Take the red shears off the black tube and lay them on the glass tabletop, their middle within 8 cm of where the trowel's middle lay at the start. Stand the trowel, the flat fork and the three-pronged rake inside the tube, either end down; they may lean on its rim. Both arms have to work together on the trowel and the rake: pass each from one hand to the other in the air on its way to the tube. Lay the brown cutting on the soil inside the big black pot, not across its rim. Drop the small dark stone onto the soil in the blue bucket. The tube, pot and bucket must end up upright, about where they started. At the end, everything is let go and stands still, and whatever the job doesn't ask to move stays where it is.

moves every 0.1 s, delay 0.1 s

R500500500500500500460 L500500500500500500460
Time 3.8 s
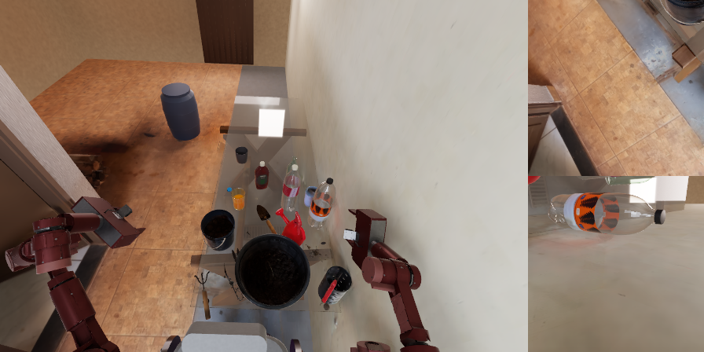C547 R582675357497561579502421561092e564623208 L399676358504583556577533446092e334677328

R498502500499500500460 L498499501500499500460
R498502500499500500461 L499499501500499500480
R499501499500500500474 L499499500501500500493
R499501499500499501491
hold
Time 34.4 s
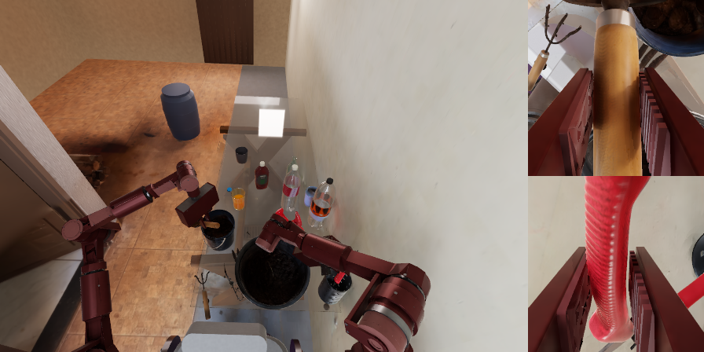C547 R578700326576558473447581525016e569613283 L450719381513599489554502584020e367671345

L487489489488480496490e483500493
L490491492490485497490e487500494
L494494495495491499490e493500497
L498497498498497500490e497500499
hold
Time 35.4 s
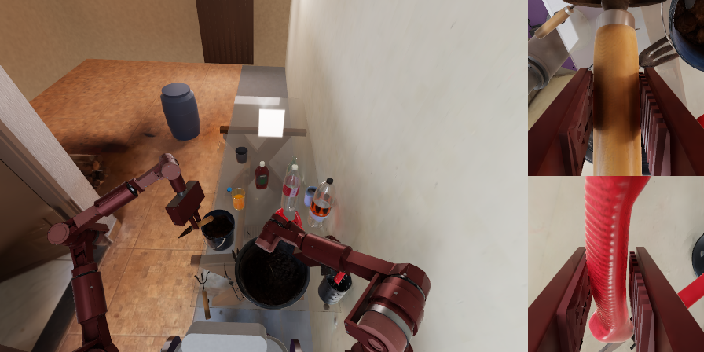C547 R578700326576559473446581525016e569613284 L444714377522595477528516595020e360671342

R427510564515484523490e503505516
R393501582520479532490e504508522
R369480588523478539490e504510525
R359453585524479543490e504511526
R371430574523483542490e504511524
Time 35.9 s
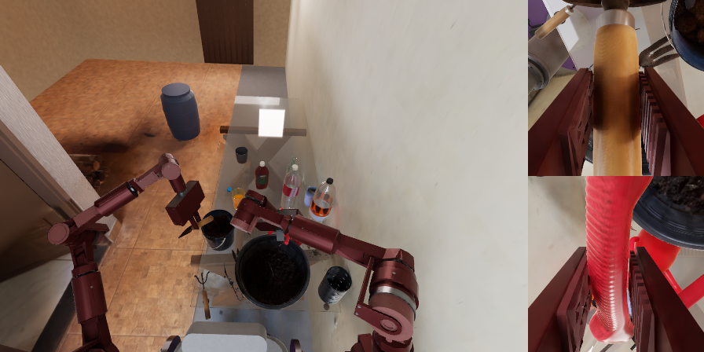C547 R527696366535591522407531520016e571617293 L444714377522595477528516595020e360671342

R396419560520488538490e503511522
R429425546515493530490e502509517
R462452526508497518490e500506510
R487482509503499506490e500502504
R498497502
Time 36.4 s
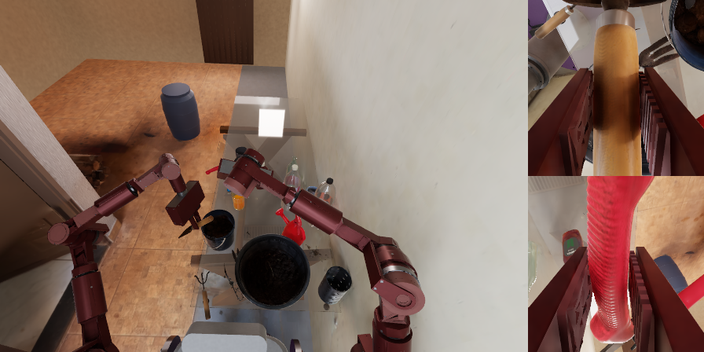C547 R487663392482585550403476506016e572621302 L444714377522595477528516595020e360671342

hold
hold
hold
R500502502e501501502
R501507508500502501490e500504508
R501515515499506501490e498509515
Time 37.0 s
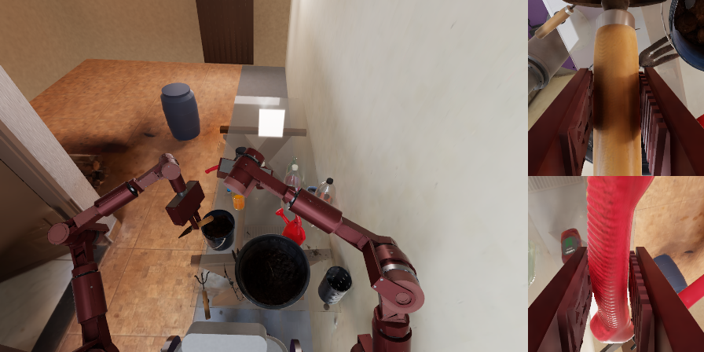C547 R487664393482585550403476506016e572622304 L444714377522595477528516595020e360671342

R502523522498508501490e495515523
R503531528498510501490e494521529
R504539533498513501490e493527533
R504545536497514502490e492532536
R505553536497516503490e492538538
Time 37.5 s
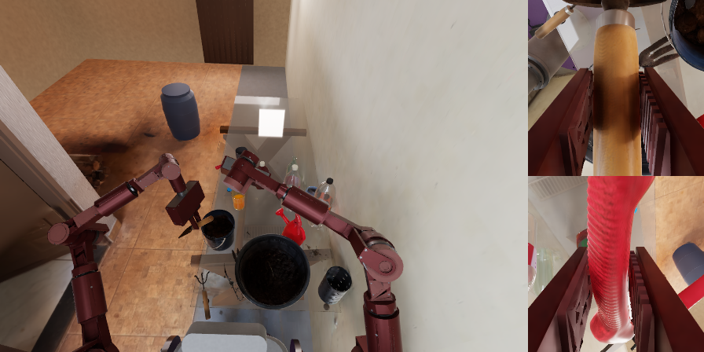C547 R489679407490586551407473526016e570633317 L444714377522595477528516595020e360671342

R506559536498518503490e492543538
R507564535498519503490e490549537
R507567532498520503490e489553535
R508571528498520503490e488557531
R509574524499520503490e489560527
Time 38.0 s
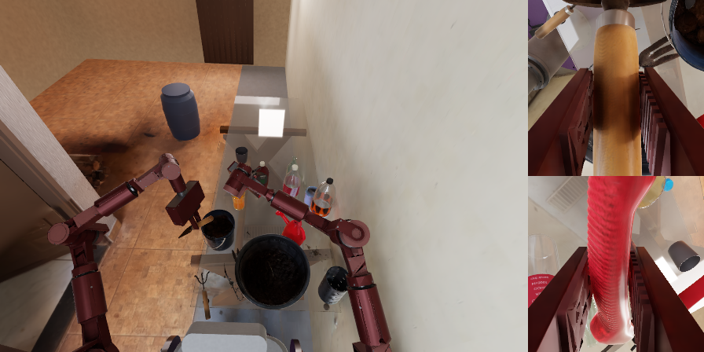C547 R493711426502587550425468558016e565657336 L444714377522595477528516595020e360671342

R510576519499521503490e489561522
R512576514499521502490e488561517
R512573508500520502490e489559512
R512571503500520502490e491557507
R512567498500519501490e490554503
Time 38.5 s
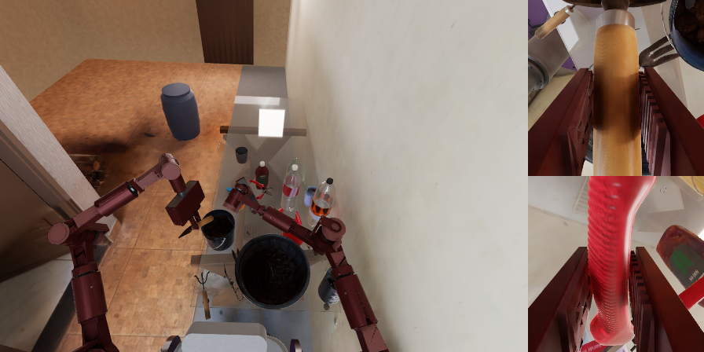C547 R500749435517587546456465582016e560688346 L444714377522595477528516595020e360671342

R512562494501516500490e492549500
R510554492501514500490e494543498
R510546491501512500490e494536496
R508537491501510500490e496529496
R506526494500507500490e496521496
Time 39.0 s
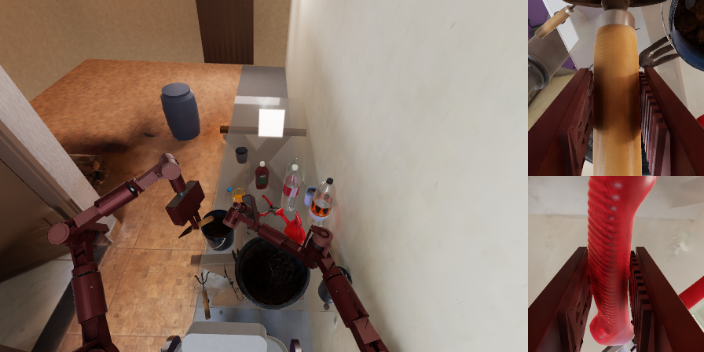C547 R505778431529586542481462591016e556711346 L444714377522595477528516595020e360671342

R503515496500504500490e497511497
R501506498e499504499
hold
hold
hold
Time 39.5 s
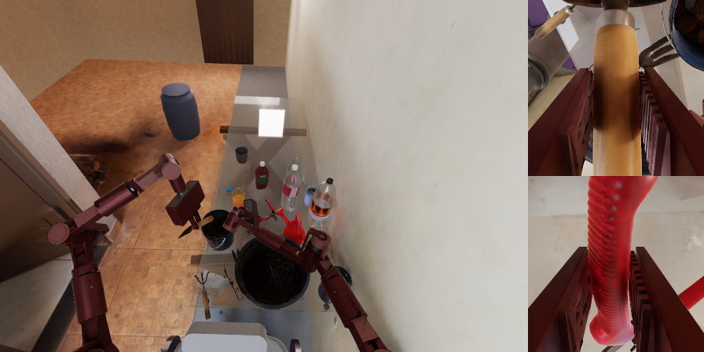C547 R507784430531586540486462591016e555717345 L444714377522595477528516595020e360671342

hold
R500500500500500500530
R500500500500500500530
R500500500500500500513
hold
hold
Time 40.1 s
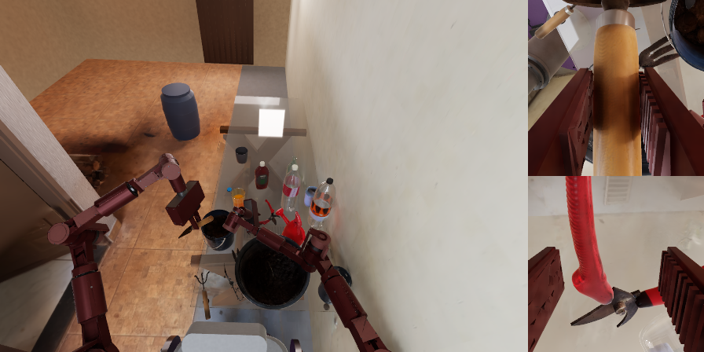C547 R507784430531586540486462591045e555716345 L444714377522595477528516595020e360671342

hold
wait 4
R496489495e499495500
R488468485e499487501
R487464483e498485501
R494482492e499492501
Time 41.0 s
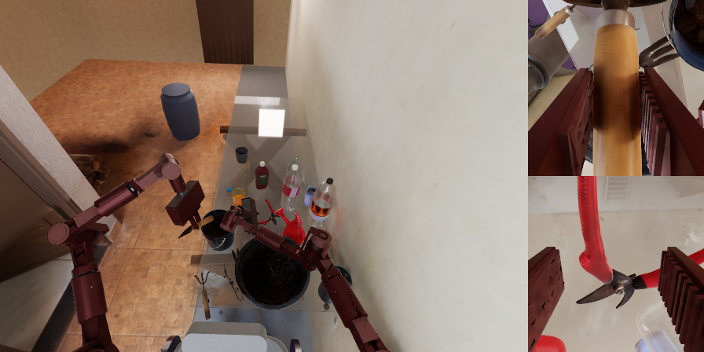C547 R504775426531586541486462591045e555714346 L444714377522595477528516595020e360671342

R499496499
hold
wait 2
Re500499500
R501500499498499500500e500497500
R502500498496498499500e501493501
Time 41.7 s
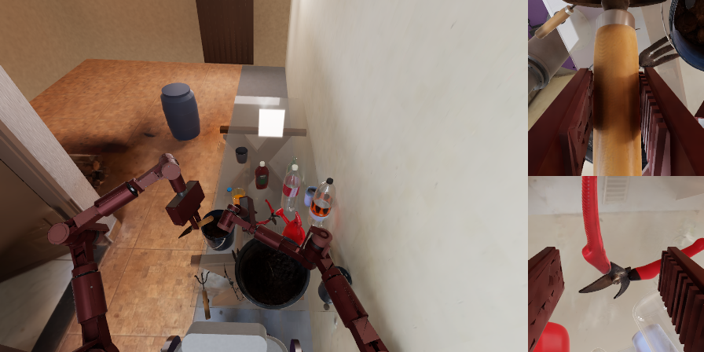C547 R502772425530586541486462591045e555711346 L444714377522595477528516595020e360671342

R504500498495497499500e502490501
R506498498494496499500e505487502
R506498496493496499500e504484502
R507496496492495500500e505481502
R507494495491495500500e506478502
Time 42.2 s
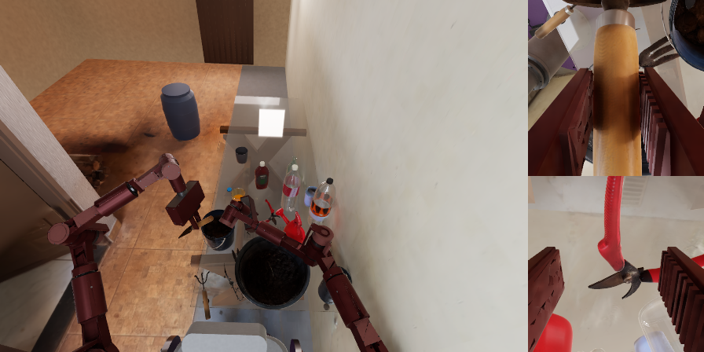C547 R504772423529590533479473594045e556705346 L444714377522595477528516595020e360671342

R508492495490495501500e504476501
R507489494490494502500e506474501
R508486494490494503500e506472500
R508482495490495504500e506471498
R507478495490495505500e505470497
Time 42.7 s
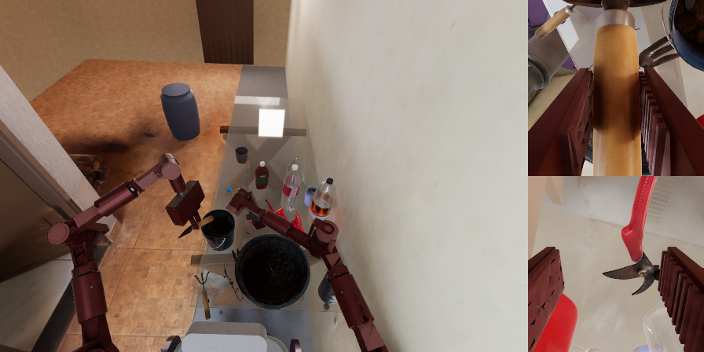C547 R509767419524595518469490595045e559692347 L444714377522595477528516595020e360671342

R505474495491494506500e506469496
R503470495492495507500e507468495
R502467496493495509500e507468493
R499463497494494510500e508467492
R496459496495494511500e506468491
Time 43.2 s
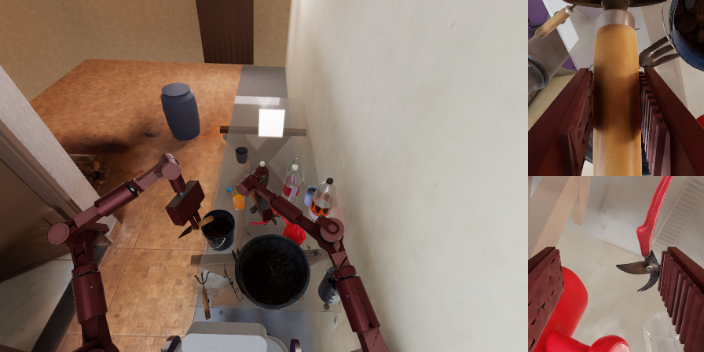C547 R510753417509600504460500592045e562676344 L444714377522595477528516595020e360671342

R495456497497495512500e508468490
R493454498498495513500e507469489
R492452498499494513500e505471488
R491449498500494513500e505473487
R490450498501494512500e505475487
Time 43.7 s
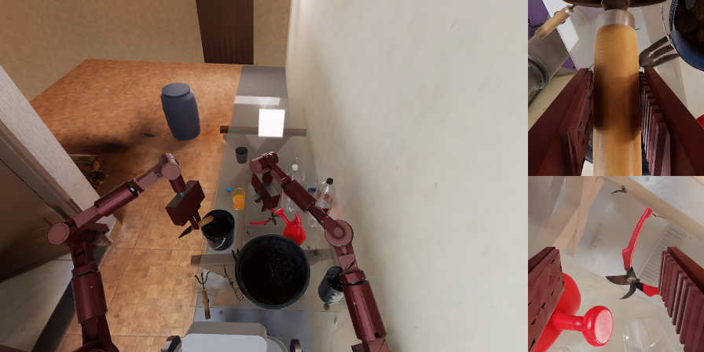C547 R507729415486599499451494587045e566660338 L444714377522595477528516595020e360671342

R490450498502495512500e505476487
R490452497503495512500e506477487
R491455497504495511500e506480488
R492459497503495509500e504484489
R493465497503496508500e502488491
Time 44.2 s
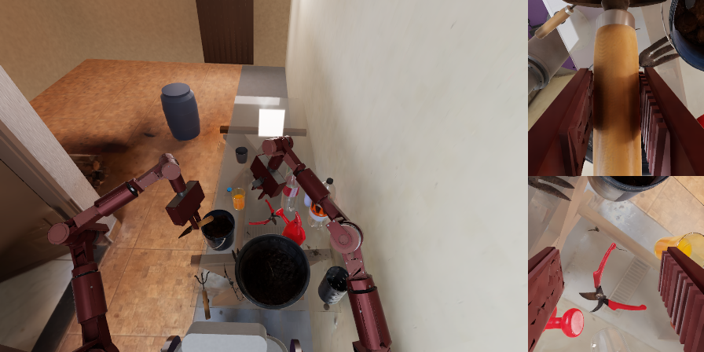C547 R502705414466594502445478581045e568649332 L444714377522595477528516595020e360671342

R495471498503497507500e504488492
R496477497502497505500e502491494
R497487498501499503500e501495497
R498494499e501497498
R499497500
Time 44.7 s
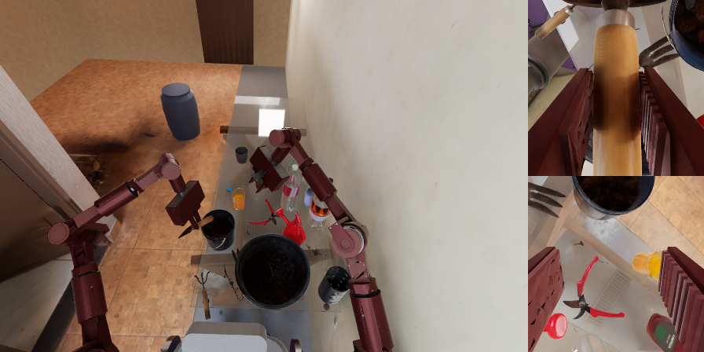C547 R500694413458590503444471578045e569644329 L444714377522595477528516595020e360671342

hold
hold
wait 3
R497499498501499500500e500498499
R490497492501497501500e499495496
R480495484501494502500e497491492
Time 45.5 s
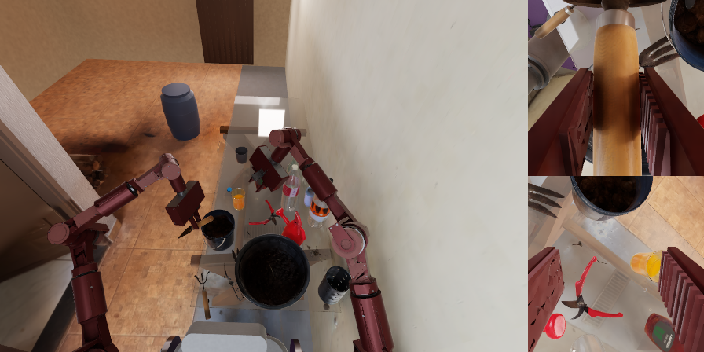C547 R499693412457590504444470577045e568643328 L444714377522595477528516595020e360671342

R472493476501492504500e495487488
R467493470501491504500e495482483
R465494465501492505500e494480479
R463496460501492506500e494477475
R467498459500493505500e492478473
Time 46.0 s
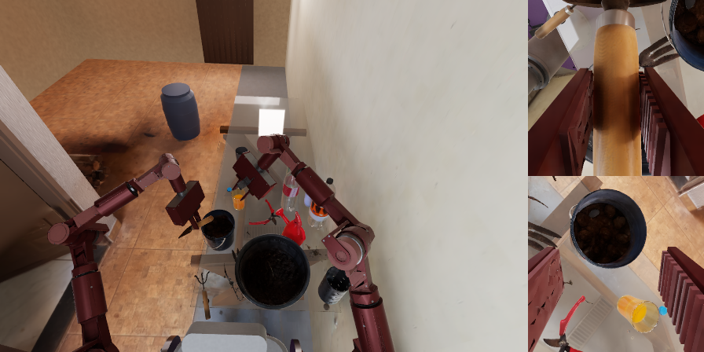C547 R482690397449586498435464567045e566635320 L444714377522595477528516595020e360671342

R470499460499495506500e491479471
R474501463499498507500e492479469
R480502468499501506500e491480468
R486503474499503506500e491482468
R490501482499505507500e491484468
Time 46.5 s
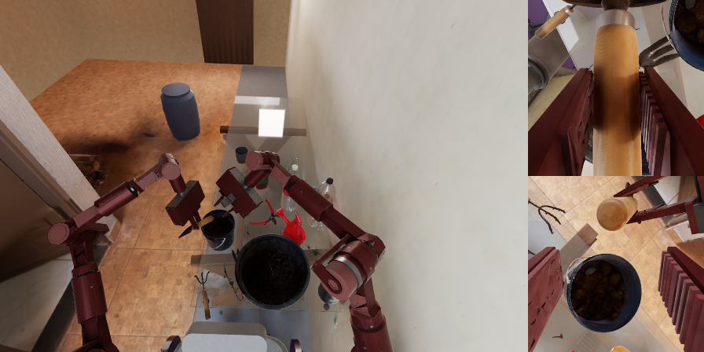C547 R467691378440579494437457564045e561624305 L444714377522595477528516595019e360671342

R496501489500508506500e491486470
R499500494501509505500e493488471
R502498499501508505500e493491476
R504498502501507504500e494494480
R504498503501506503500e496496485
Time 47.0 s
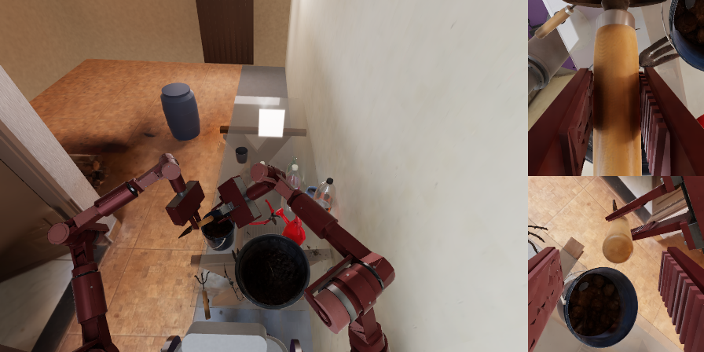C547 R466691374431573504451450572045e557618291 L444714377522595477528516595019e360671342

R503498502500504502500e498497491
Re499499497
hold
hold
hold
